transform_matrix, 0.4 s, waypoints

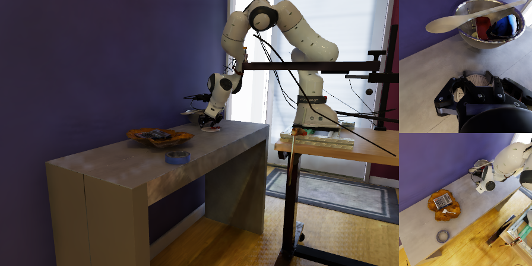R 545 43 11, 51 -41 -75, -62 -78 1, 60. Camera -186 1512 336, 46 -86 -22, -88 -47 1
matrix: 0.594 -0.620 0.513 0.545 -0.464 -0.785 -0.411 0.043 0.657 0.006 -0.754 0.011; gripper: 0.060

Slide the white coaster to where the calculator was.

matrix: 0.599 -0.601 0.529 0.500 -0.446 -0.799 -0.403 0.064 0.665 0.005 -0.747 0.008
